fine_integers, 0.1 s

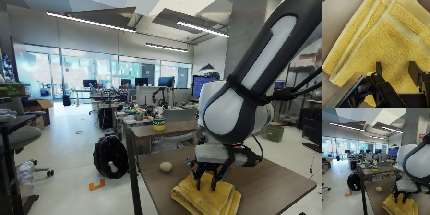R 551 216 34, -1 1 -100, 45 90 0, 46. Camera 263 511 367, 90 -39 -18, -39 -92 3
55111,21556,3390,-7164,-30466,-61,4613

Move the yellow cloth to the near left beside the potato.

55234,21522,3677,-7297,-30504,96,5170
